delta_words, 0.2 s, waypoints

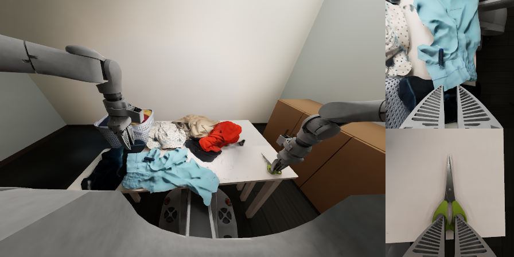R 486 563 396, -2 99 12, 100 1 1, 18. L -321 373 406, -9 100 0, -1 0 -100, 25. Base. Camera 583, 0 56 83, 100 1 0

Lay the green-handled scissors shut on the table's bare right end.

R right 1 down 3 close 14 L right 0 open 1 B500500500
